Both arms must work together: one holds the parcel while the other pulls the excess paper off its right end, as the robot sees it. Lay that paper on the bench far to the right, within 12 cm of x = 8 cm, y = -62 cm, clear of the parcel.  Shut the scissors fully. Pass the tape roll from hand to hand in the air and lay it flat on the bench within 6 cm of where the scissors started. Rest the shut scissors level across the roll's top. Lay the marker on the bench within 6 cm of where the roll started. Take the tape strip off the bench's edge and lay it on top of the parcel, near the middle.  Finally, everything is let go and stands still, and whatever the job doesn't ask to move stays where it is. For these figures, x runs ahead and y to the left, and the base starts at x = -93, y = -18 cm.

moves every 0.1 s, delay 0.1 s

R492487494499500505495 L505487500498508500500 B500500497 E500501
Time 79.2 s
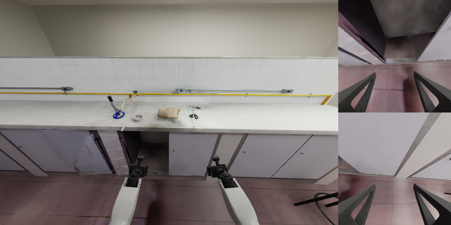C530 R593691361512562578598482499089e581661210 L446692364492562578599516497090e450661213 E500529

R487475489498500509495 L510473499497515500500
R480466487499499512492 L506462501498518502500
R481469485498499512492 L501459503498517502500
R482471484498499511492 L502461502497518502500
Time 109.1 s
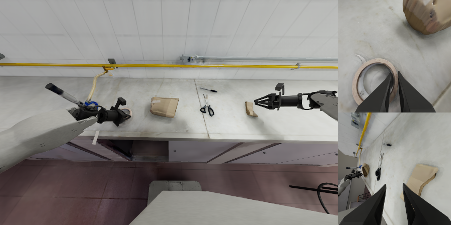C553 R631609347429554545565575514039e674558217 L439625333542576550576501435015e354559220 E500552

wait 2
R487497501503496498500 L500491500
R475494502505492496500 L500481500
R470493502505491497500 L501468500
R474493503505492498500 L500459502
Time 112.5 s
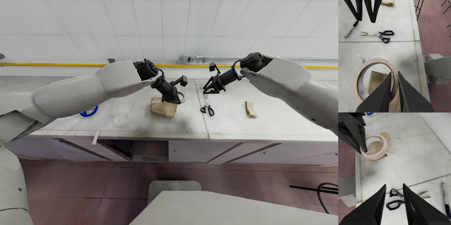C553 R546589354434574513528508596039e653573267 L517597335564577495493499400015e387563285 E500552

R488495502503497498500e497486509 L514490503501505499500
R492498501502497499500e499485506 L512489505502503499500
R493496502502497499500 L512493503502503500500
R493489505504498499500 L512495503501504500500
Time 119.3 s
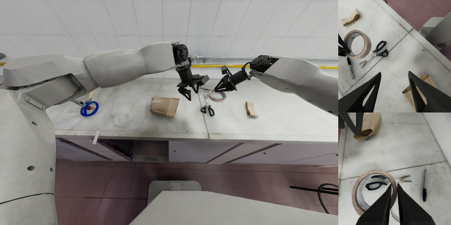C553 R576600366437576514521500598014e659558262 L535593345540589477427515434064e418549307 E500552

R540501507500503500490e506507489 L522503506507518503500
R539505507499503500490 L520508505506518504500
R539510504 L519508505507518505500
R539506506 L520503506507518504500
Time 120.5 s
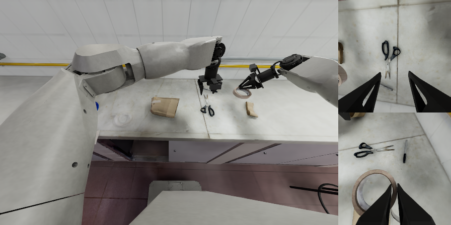C553 R616601373438577517526499596014e662559256 L558597353510599488401512510064e453546315 E500552

R500503498 L517504506507518505500
R501505498 L515506507508518505500
L514508505508518504500
L514513504506514503500
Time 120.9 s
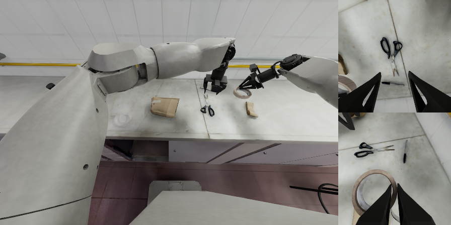C553 R615602373438576517526500597014e662560256 L563600356502600498407503536064e462546315 E500552

L512517504503509502500
L508514503502505501500
L504516500
L502514500
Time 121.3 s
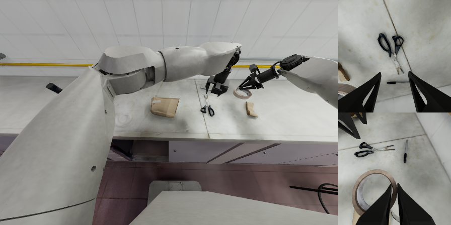C553 R615602373438576517526500597014e662560256 L567604358500600502410500544064e466547315 E500552

L501512500
L501511500
L501510500
L501509500
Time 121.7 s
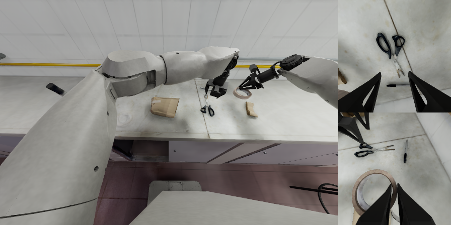C553 R615602373438576517526500597014e662560256 L567608358500600502410500543064e467550315 E500552

L501509500
L501509500e502512500
L501506499e502511500
L500506498
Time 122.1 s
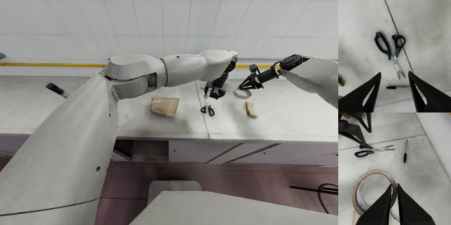C553 R615602373438576517526500597014e662560256 L567611358501600501410500543064e467552315 E500552

L499502500
hold
hold
hold
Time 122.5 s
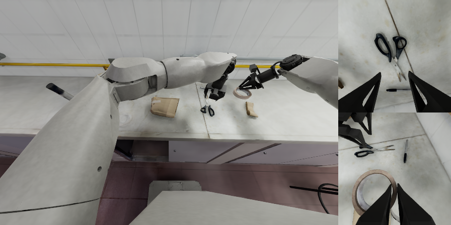C553 R615602373438576517526500597014e662560256 L567612358500600501410500544064e467554315 E500552

hold
L500509496
L500518493
L500524493
L501528492
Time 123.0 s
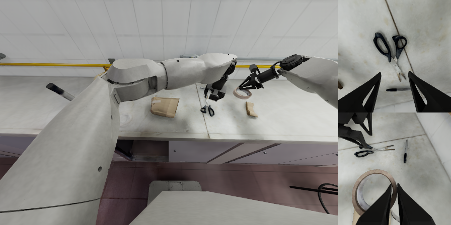C553 R615602373438576517526500597014e662560256 L568615357500600503410499544064e467556315 E500552

L499525496
L500520498
L500514499e500517498
L500511499e500516498
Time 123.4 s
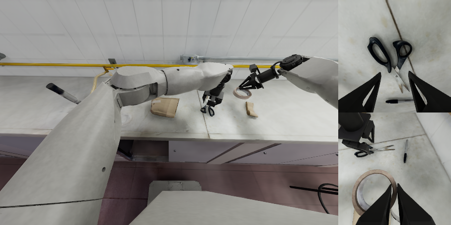C553 R615602373438576517526500597014e662560256 L567624356500600502410499544064e467561314 E500552

L499510498
L498510499
L499506500499499500495
L499503500499500500495
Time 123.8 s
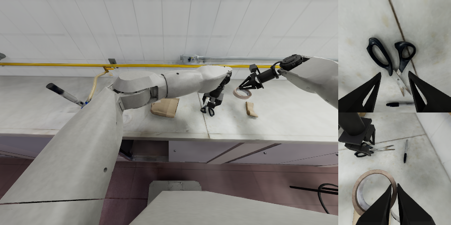C553 R615602373438576517526500597014e662560256 L568626356500600502410499544062e467564314 E500552

L499502500499500500492
L500502499500500500492
L500501500500499500492
L500501499499500500492
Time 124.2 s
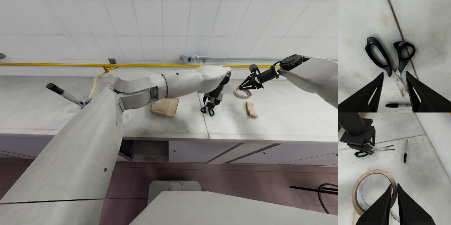C553 R615602373438576517526500597014e662560256 L567626356500600502410499544049e467565314 E500552

L500501499500500500492
L500501500500500500492
L500501500500500500492
L500500500500500500492
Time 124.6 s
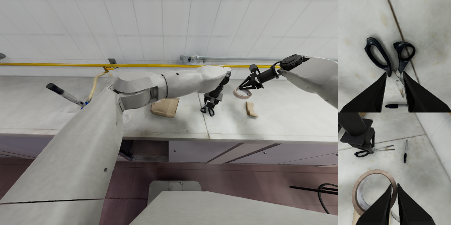C553 R615602373438576517526500597014e662560256 L567626356500600501410499544035e467565314 E500552

L500500500500500500492
L500500500500500500492
L500500500500500500492
L500500500500500500492
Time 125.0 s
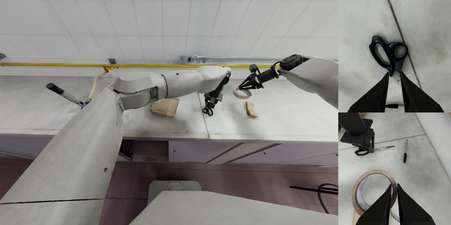C553 R615602373438576517526500597014e662560256 L567626356500600501410499544027e467565314 E500552

L500500500500500500495
L500500500500500500495
R489502499 L500493500500500500506
R478505498 L500485500
